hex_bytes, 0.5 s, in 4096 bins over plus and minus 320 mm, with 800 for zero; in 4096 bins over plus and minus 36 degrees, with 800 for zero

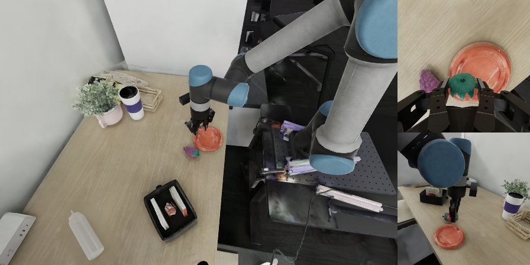R 7 676 508, 1 100 0, 82 -1 57, 39. Camera 766, 0 81 59, 100 0 0

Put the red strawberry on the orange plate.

8057F5808800800800FFD
